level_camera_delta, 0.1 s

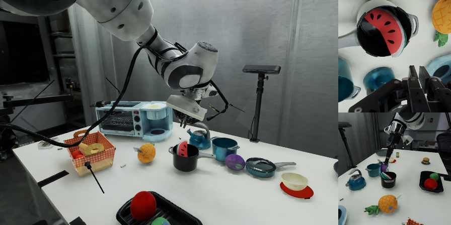R 46 266 742, -20 87 46, -86 -38 33, 11. Camera 468, -1 27 96, 100 5 0

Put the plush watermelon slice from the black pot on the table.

R508537483511489496542
